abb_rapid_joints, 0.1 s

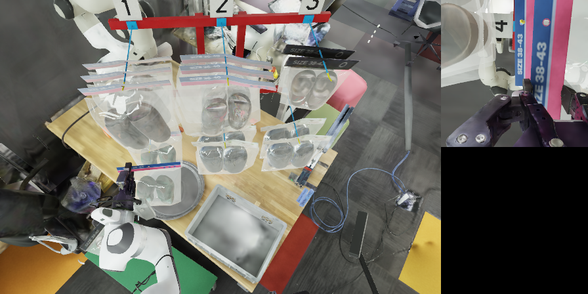R joints 93 31 -66 -102 -93 145 37, 698 356 512, 97 -22 -1, -2 -3 -100, 35. Camera 190 140 1439, 49 -12 -86, -22 -98 1
MoveAbsJ [92.6,31.4,-66.3,-101.8,-93.5,144.7,37.1], vmax, fine, tool0;
g_MoveTo 35.0;

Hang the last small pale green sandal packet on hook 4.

MoveAbsJ [92.6,31.6,-66.4,-101.7,-93.6,144.5,37.4], vmax, fine, tool0;
g_MoveTo 0.5;
